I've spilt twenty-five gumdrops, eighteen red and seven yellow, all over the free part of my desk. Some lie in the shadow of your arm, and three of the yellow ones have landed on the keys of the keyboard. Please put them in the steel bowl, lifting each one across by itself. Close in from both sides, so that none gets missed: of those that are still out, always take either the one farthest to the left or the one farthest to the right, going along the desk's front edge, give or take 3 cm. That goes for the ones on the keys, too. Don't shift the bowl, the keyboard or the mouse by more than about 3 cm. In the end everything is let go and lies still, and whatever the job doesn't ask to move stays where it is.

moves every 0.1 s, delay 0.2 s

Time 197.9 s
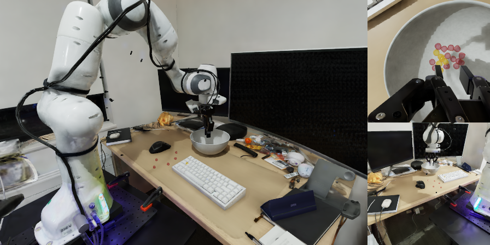C520 R520600468499600500485500599031e445470405

R438507422
R446523431501498497500
R459532448501498497500
R470536460501498497500
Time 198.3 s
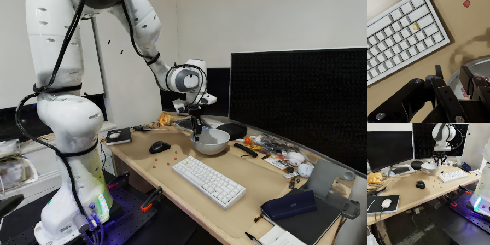C520 R504602446497600499485501599031e436462393

R483529474501498496500
R492523483502498496500
R498514490501498496500
R502508494501498497500
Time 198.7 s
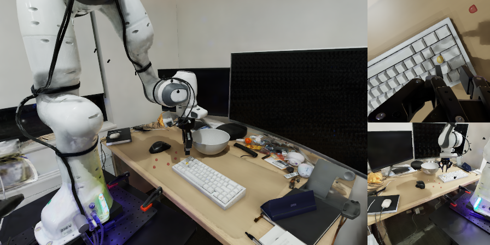C520 R497611439498600499485500599031e435462391

R504503497501499497500
R505501498501499497500
R504500498501499497500
R504500498
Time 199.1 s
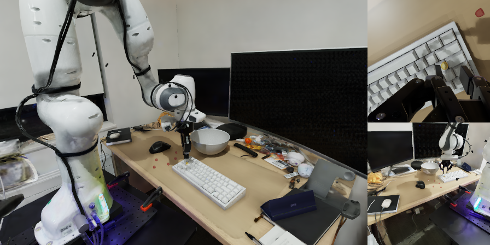C520 R497613438498600499484501599031e436462391

R503501497
R501500498
hold
hold
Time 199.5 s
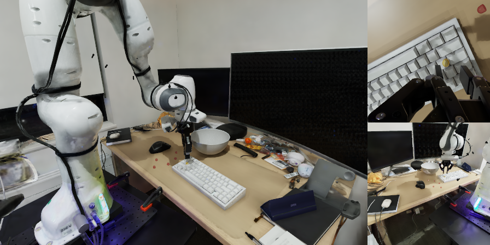C520 R498613437500600500484500599031e436462391

R499499501
hold
hold
hold
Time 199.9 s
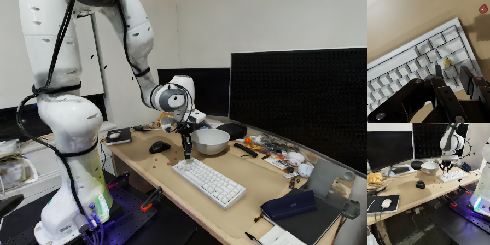C520 R498613437500600500483500599031e436462391

R500504501
R501508502
R502516502
R502523502
R501525502
R501525502
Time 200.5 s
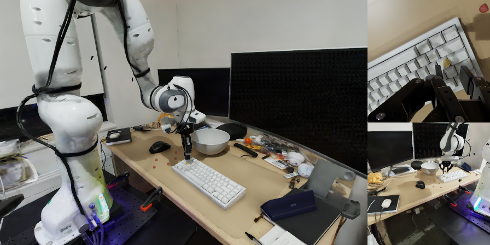C520 R498615438501600500483500598031e438463393

R500520501
R500515500
R501510501
R502506501
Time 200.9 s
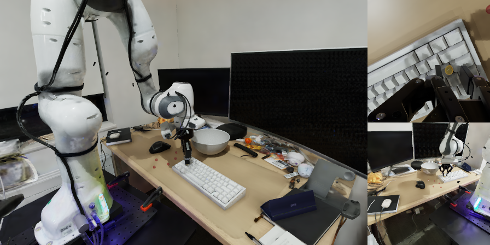C520 R497620437501600499483501599031e440464396

R502504502
R502503502
R502503502
R502503502
R502503502
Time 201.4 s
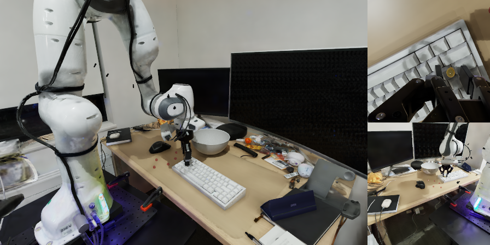C520 R497621437501600500483501599031e441465397

R502503502
R502503502500500501469
R502502502500500500469
R501501501500500500473
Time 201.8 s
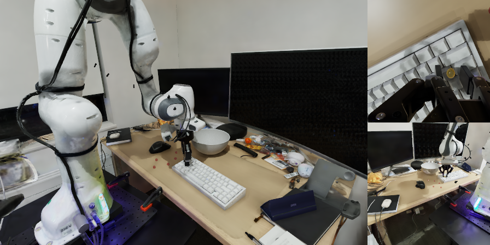C520 R497622437500600500483500599027e441465397

R501500501500500500483
R500499500500500500492
R500499500500500500495
R499499500500500500495
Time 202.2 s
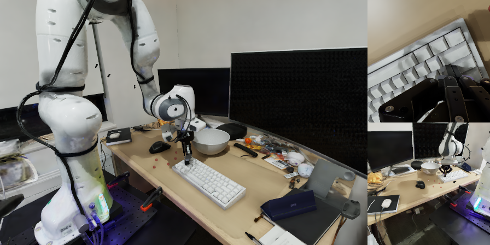C520 R498622438500600500483500599005e442465398

R499499500500500500495
R500491501
R501482502
R506462508
R509443513
R519428527
R528421537
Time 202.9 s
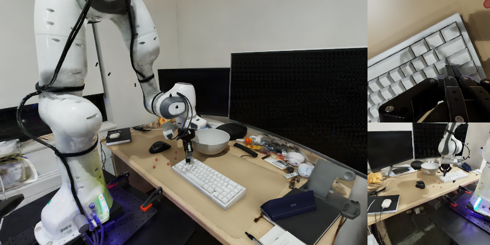C520 R500617440500600501482499598005e440464396

R538437552
R545456562
R549493567497502501495
R551525570496502502495
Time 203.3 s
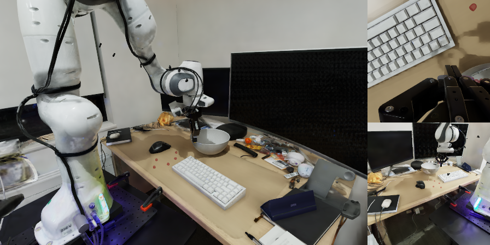C520 R513594457502600504481497598005e438464395

R546556562496502503495
R541575554495502503495
R532576540496502502495
R527569531497502501495
